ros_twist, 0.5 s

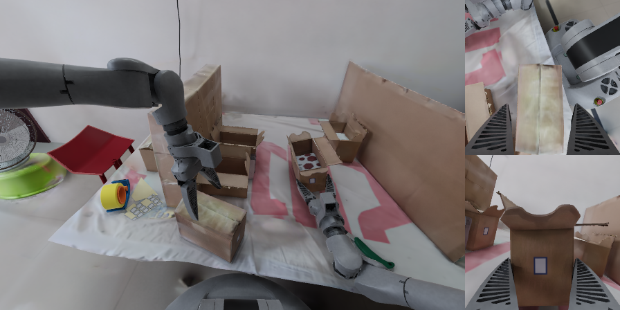R 621 -321 90, 100 -3 1, -3 -97 26, 117. L 408 101 209, -11 -23 -97, -90 44 0, 119. Base. Camera 45 26 669, 79 0 -62, 1 -100 1

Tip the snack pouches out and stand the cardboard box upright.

right_twist: {linear: {x: 0.009, y: 0.000, z: 0.003}, angular: {x: -0.11, y: 0.01, z: 0.01}}
right_gripper: {position: 0.077}
left_twist: {linear: {x: 0.000, y: 0.000, z: 0.000}, angular: {x: 0.00, y: 0.00, z: 0.00}}
left_gripper: {position: 0.119}
cmd_vel: {linear: {x: 0.000, y: 0.000}, angular: {z: 0.000}}
